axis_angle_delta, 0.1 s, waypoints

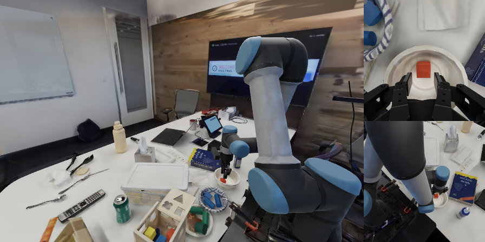R 369 -178 81, -1 1 -100, 69 -73 -1, 37. Camera 100 526 684, 61 -71 -36, -75 -66 1

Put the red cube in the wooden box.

position: 0.0 0.0 -2.9; rotation: 0.44 0.42 -0.79 1.8
